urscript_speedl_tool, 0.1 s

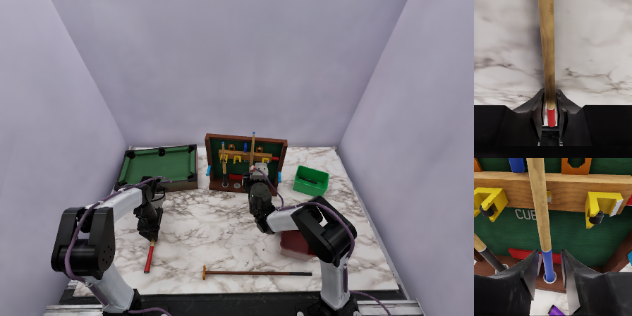R 70 703 569, -4 -1 100, 100 0 4, 35. L -315 822 350, -1 100 -1, 100 1 5, 12. Camera 840, 1 73 68, 100 -1 0

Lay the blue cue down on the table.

speedl(in_tool([0.008, 0.001, 0.025, -0.02, 0.06, 0.04]), a=5) # right
rq_move(158) # right
speedl(in_tool([0.000, 0.000, 0.000, 0.00, 0.00, 0.00]), a=5) # left
rq_move(255) # left
